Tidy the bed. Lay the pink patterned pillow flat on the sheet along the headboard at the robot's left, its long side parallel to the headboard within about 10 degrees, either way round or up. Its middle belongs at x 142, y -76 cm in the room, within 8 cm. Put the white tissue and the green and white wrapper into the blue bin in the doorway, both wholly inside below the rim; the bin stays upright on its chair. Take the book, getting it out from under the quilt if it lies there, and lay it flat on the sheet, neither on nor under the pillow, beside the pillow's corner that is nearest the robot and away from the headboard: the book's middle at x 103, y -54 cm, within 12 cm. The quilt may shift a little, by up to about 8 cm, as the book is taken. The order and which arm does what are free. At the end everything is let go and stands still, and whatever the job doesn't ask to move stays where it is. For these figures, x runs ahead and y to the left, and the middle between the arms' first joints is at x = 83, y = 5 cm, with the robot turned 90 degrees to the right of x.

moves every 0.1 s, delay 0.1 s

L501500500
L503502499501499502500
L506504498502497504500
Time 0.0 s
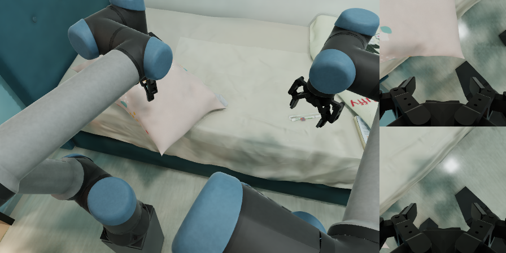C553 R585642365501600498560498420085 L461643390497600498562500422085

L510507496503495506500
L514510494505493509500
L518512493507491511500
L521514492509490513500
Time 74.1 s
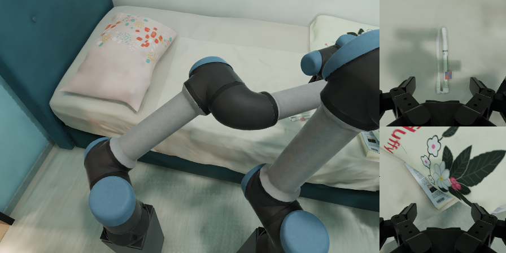C553 R692668382514598515573500432085 L630695427500600500513500401085

hold
L500503500
L500504500
L500504500
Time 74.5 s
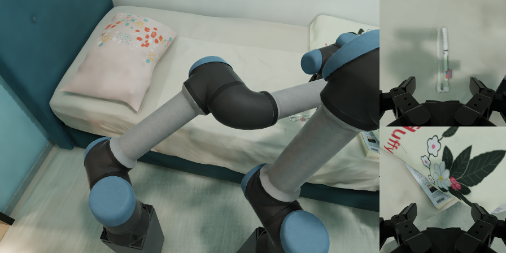C553 R692668382514598515573500432085 L630694427500600500514500401085

L500504500
L500503500
L500503500
L500503500
L500502500
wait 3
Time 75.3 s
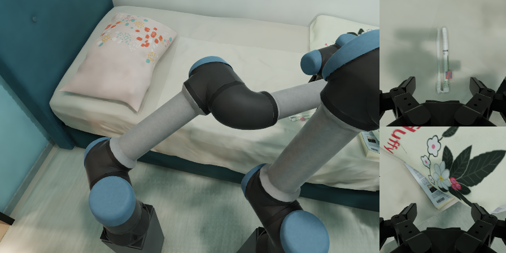C553 R692668382514598515573500432085 L630695427500600500514500401085

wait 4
L504522500
L509564500500501500500
L510586499
L509577499
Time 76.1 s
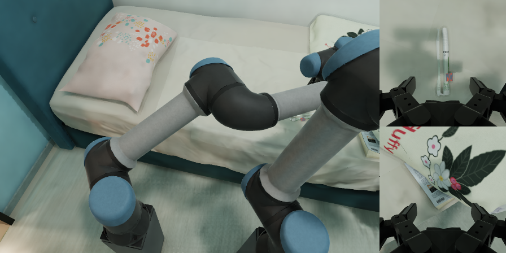C553 R692668382514598515573500432085 L630700428500600500514500401085

L506556498
L504533497
L502517497
L502509497
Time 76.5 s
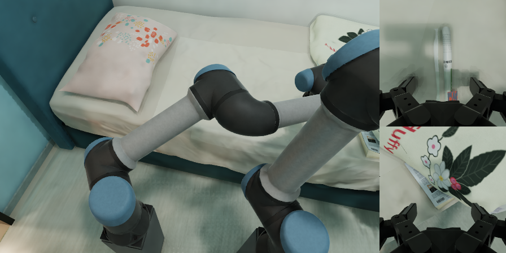C553 R692668382514598515573500432085 L632715428500600500513500401085

L501505497
L501502498
L501501498
hold
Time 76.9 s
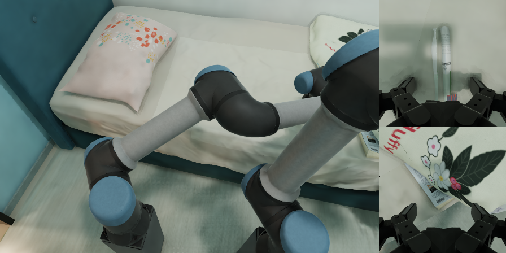C553 R692668382514598515573500432085 L632717427500600500513500401085

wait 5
L500501501
L500502501
L500503501
L500503501
L500503501
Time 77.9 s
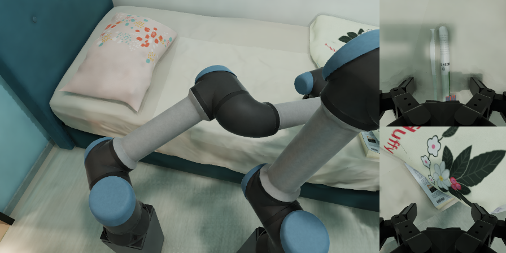C553 R692668382514598515573500432085 L632718427500600499513499401085

L500503501
L500503501
L500504501
L500504501
L500505501
L500505501
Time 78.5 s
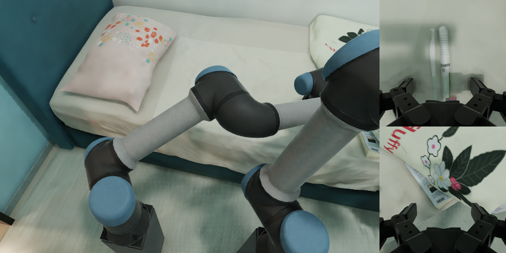C553 R692668382514598515573500432085 L632718427500600500513500401085

L500505501
L499504501
L499504501
L499505501
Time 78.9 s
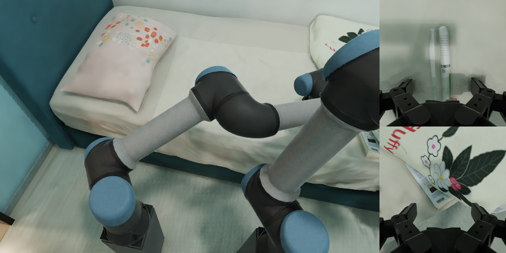C553 R692668382514598515573500432085 L632719427500600500513500401085

L500500500
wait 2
L499498500
L498497499
L498497499
L498497499
L499497500
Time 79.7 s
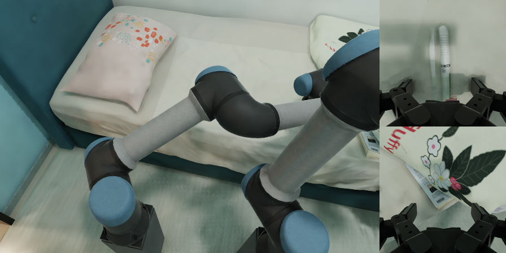C553 R692668382514598515573500432085 L632719427500600500513500401085

L499497500
L499497500
L499490500
L499483500
L500484500
L500486500
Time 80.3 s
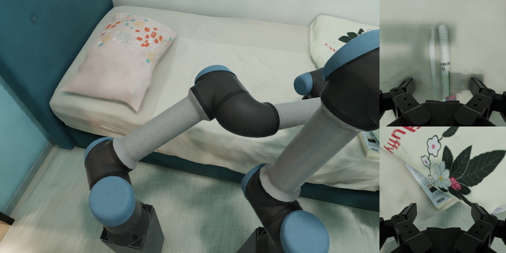C553 R692668382514598515573500432085 L632718427500600500513500401085

L501490501500500500460
L501493501500500500460
L501495501500500499460
L501496501
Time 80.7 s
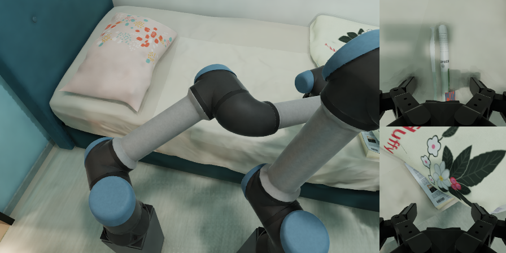C553 R692668382514598515573500432085 L632716427499600499513499401079

L501497501500500499460
L501498501500500500460
L501499501500500500460
L500500501500500500460
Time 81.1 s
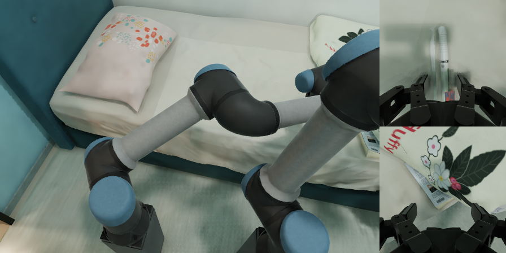C553 R692668382514598515573500432085 L632715427500600499513499401041

L500501501500500500463
L499503500500500500476
L499503500500500500491
L499503500
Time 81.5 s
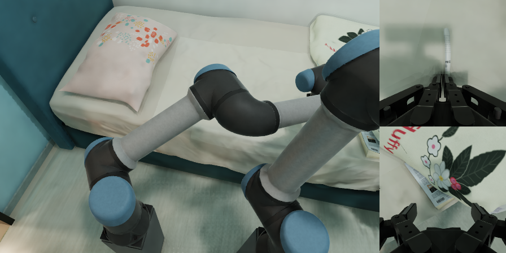C553 R692668382514598515573500432085 L632714427500600499512499401003

L499503500
L499502500
L499502500
L499502500
L499502500
L499502500
L499502500
L499494500
L499486500
L496467500
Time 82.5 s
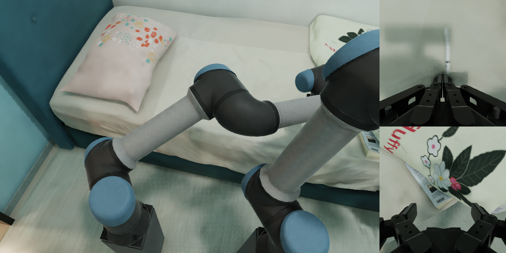C553 R692668382514598515573500432085 L632714427500600500512500401001

L494449500
L478439498500497500499
L463435497500494500499
L446437495500492500499
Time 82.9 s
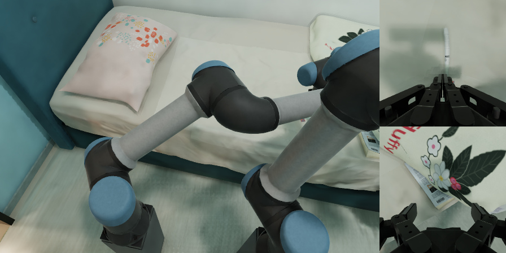C553 R692668382514598515573500432085 L630705427500600499513499401001

L432442494500490501499
L444457495500492500499
L440459495500491500499
L436460495500490500499
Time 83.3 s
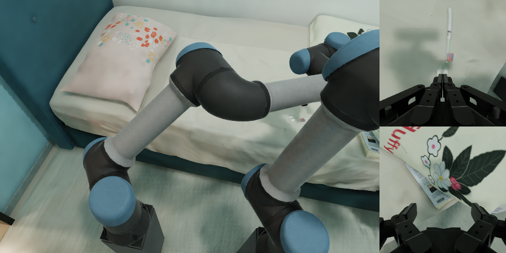C553 R692668382514598515573500432085 L617691425500600499520499402001

L430456494500489500499
L424453493500488500499
L440463494501491500499
L438463494501491500499
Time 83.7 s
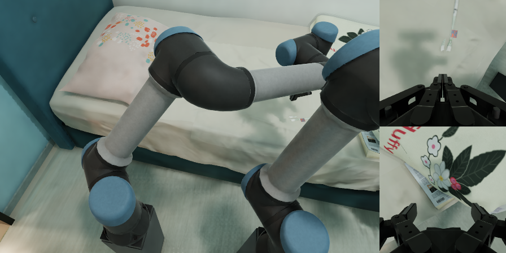C553 R692668382514598515573500432085 L601681424500600499528499404001

L436461494501491500499
L429458494500490500499
L423454494500489500499
L439464495500491500499
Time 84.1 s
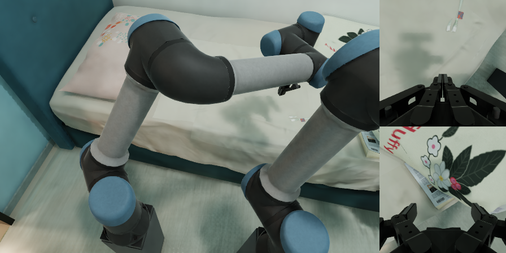C553 R692668382514598515573500432085 L586672422500600500535500406001

L437463494500490500499
L435462493500490500499
L429458493500489500499
L423455492500488500499
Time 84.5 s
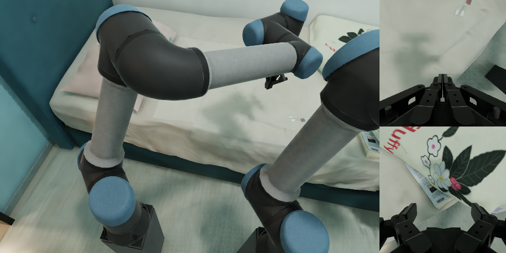C553 R692668382514598515573500432085 L571662421500600500543500410001

L439465494500491501499
L437464493500491501499
L434463493500491501499
L428459493500490501499
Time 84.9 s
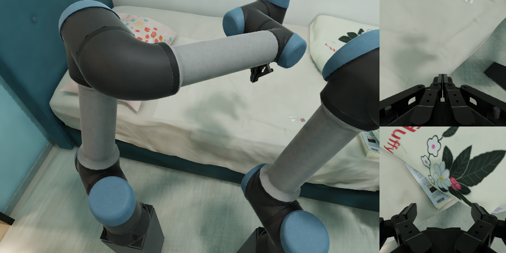C553 R692668382514598515573500432085 L555653419500600500550500413001

L422455492500489500499
L438465494500491500499
L436464493500490500499
L434463493500490501499
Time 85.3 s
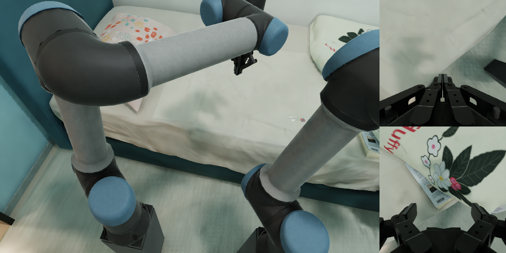C553 R692668382514598515573500432085 L539643418500600500557500418001

L428459492499489501499
L422455492499489501499
L439465493499491501499
L437464493500491500499
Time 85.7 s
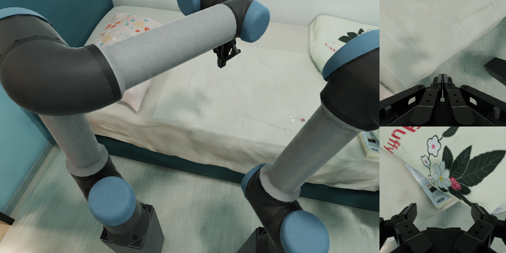C553 R692668382514598515573500432085 L523633416500600500564500423001

L435463492500490500499
L429459492500489500499
L423455491500488501499
L439465493500491501499
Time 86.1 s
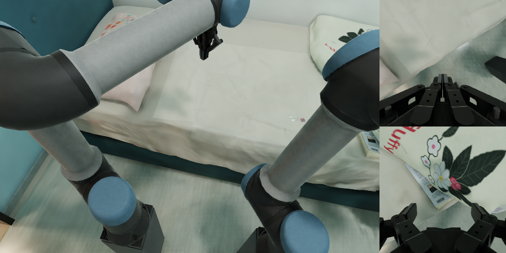C553 R692668382514598515573500432085 L507624415500600500569500428001

L437463493500491501499
L435461493500491500499
L429457493500490500499
L423453492500489500499
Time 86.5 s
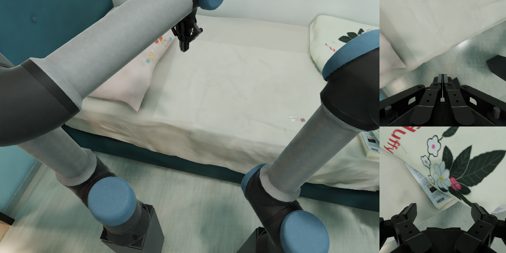C553 R692668382514598515573500432085 L492615413500600500575500434001

L440463493500491500499
L440463493500491500499
L439463493500491500499
L446466494500492500499
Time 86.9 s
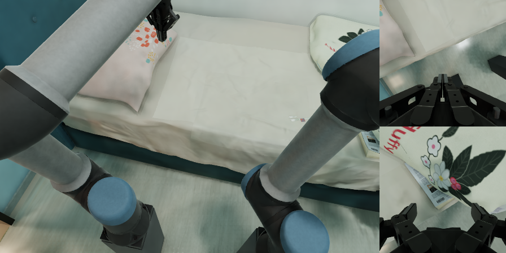C553 R692668382514598515573500432085 L476605411500600500580500440001

L452470495500493500499
L467479496500495500499
L479487497500497500499
L489492498
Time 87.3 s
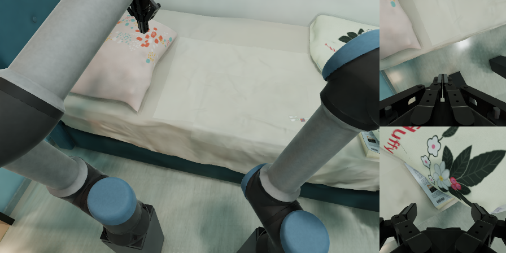C553 R692668382514598515573500432085 L464598410500600500584500445001

L494496498
L497497498
L498498499
L499498499
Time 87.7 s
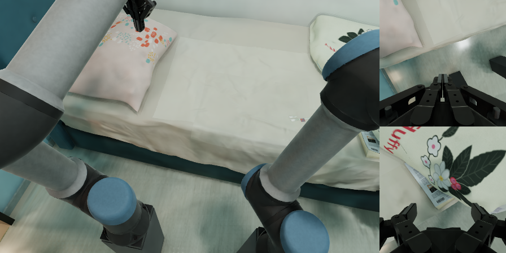C553 R692668382514598515573500432085 L463597410500600500584500446001

hold
hold
hold
hold
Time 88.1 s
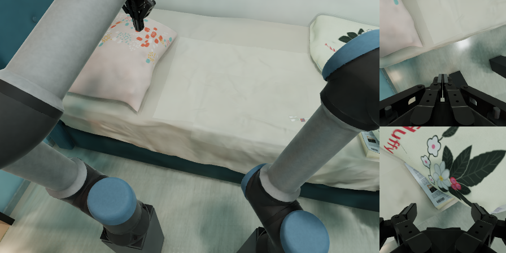C553 R692668382514598515573500432085 L462597410500600500584500446001

hold
L505502504
L518504515500503500499
L539508532500506500499
L567514551500511500499
L598524568500515500499
L585521558500513500499
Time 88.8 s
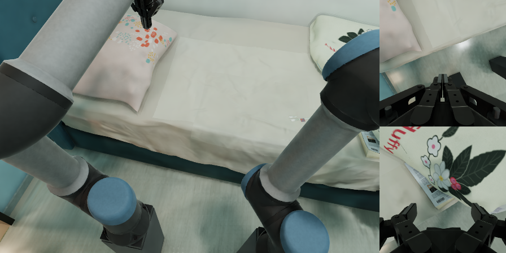C553 R692668382514598515573500432085 L470598416500600500582500442001

L610532565500516500499
L585527548500512500499
L614541555500516500499
L590534542500513500499
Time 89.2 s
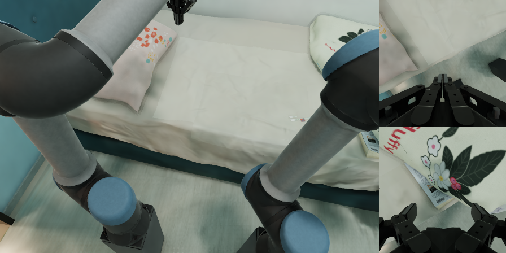C553 R692668382514598515573500432085 L492604431500600500575500433001

L624551548500517500499
L599542535501513500499
L634563537501518500499
L606552526501514500499
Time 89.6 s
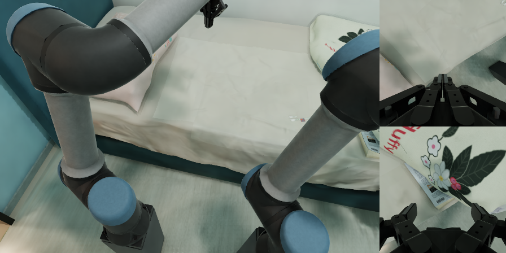C553 R692668382514598515573500432085 L517614442499600500566500425001

L640575524500518500499
L610560516500514500499
L641584510500518499499
L610568504500514499499
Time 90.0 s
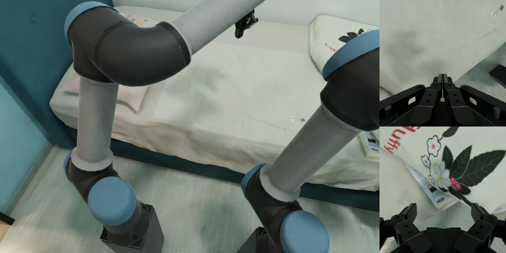C553 R692668382514598515573500432085 L545628448499600500556500417001

L637592495500518499499
L606573493500514500499
L628596481500517500499
L598576482500513500499
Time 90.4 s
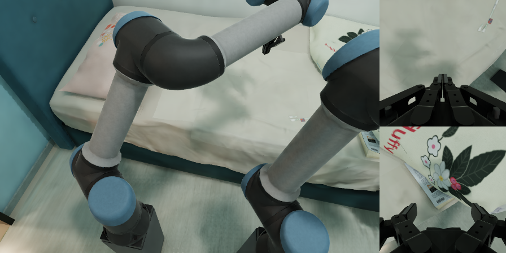C553 R692668382514598515573500432085 L574647449500600500544500410001

L615596470500516500499
L587575475500512500499
L600592463500515500499
L575571470500511500499
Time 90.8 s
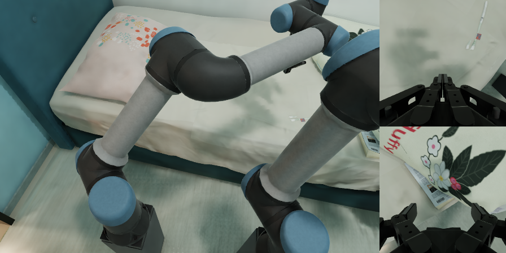C553 R692668382514598515573500432085 L599666444499600500534500406001

L583584461500513499499
L582588456500513499499
L565571463500511499499
L559568463500510500499
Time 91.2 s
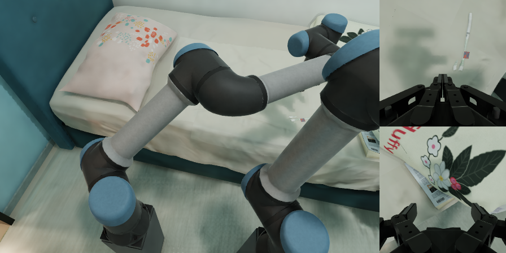C553 R692668382514598515573500432085 L618685436500600500524500403001

L544553470501508500499
L531538478501505500499
L520525486501503500499
L511515491
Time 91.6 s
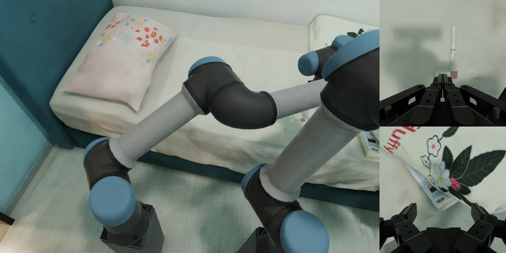C553 R692668382514598515573500432085 L629698429500600500518500402001

L507509495
L504506497
L503505498
L502504498
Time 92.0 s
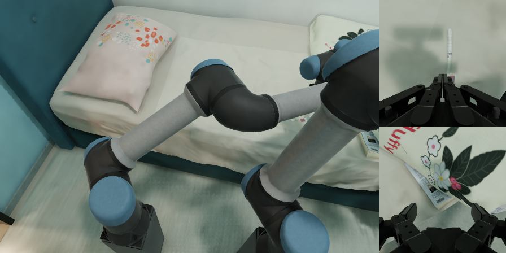C553 R692668382514598515573500432085 L631700428500600500517500401001

L502503499
hold
hold
hold
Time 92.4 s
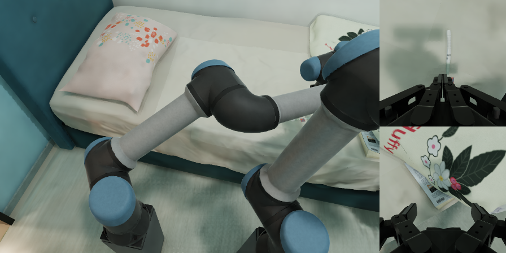C553 R692668382514598515573500432085 L631701427500600500516501401001

hold
hold
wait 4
L499500500499500500514
L499501500499500500509
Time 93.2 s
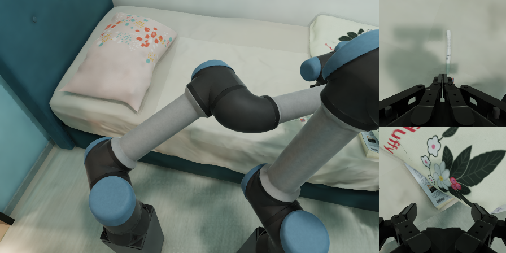C553 R692668382514598515573500432085 L632701427500600500516501401001

L499502500499500500509
L499504500500500500509
L499505500
L499506500
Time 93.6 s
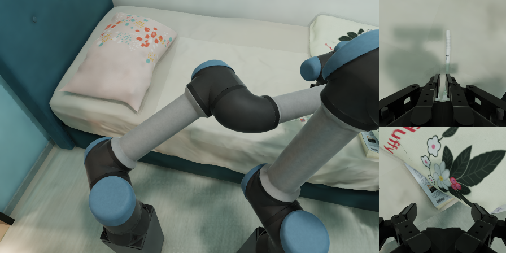C553 R692668382514598515573500432085 L632701427500600500516500401011

L500506500
L500505500
L500505500500500500510
L500506500500500500510
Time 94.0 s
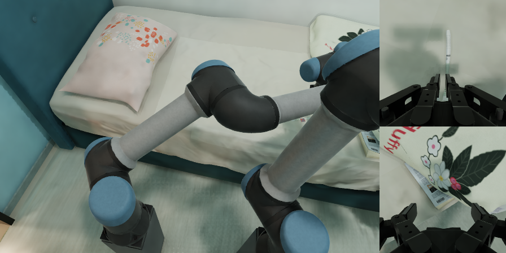C553 R692668382514598515573500432085 L632702427500600500516500401010

L500507500500500500510
L500507499500500500510
L500508499
L500508499
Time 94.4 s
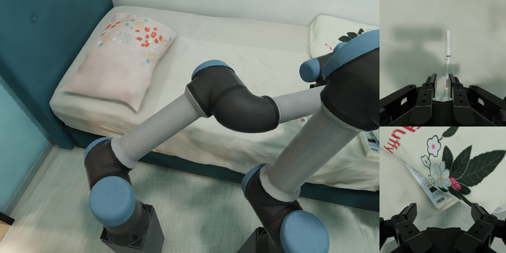C553 R692668382514598515573500432085 L632702427500600500516500401020

L500508499
L500508499
L500508499500500501510
L500508499500500501510
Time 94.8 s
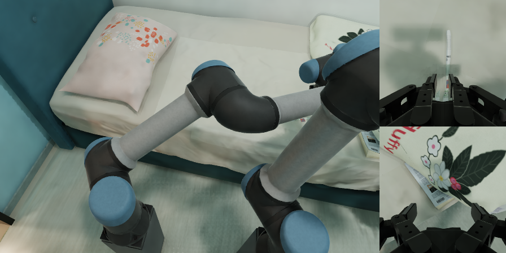C553 R692668382514598515573500432085 L632703427500600500516500401020

L500508498500500500510
L501507498500500500510
L501507498
L501506498
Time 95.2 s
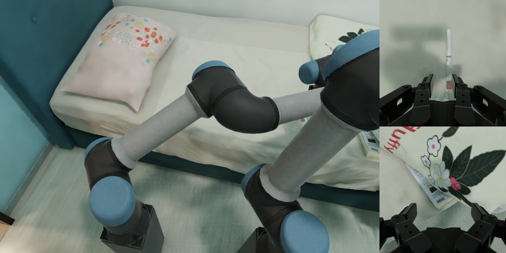C553 R692668382514598515573500432085 L632705427500600500517500401030

L501507498
L501507498
L501507498500500500510
L501508498500500500510
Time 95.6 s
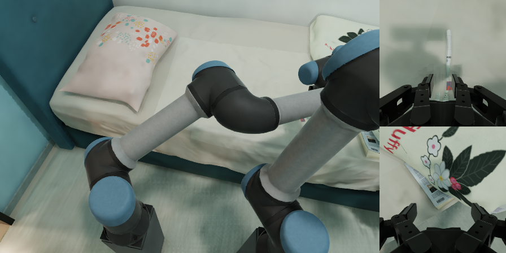C553 R692668382514598515573500432085 L632705427500600500517500401030

L501508497500500501510
L501508497500501501510
L501508497
L501507498
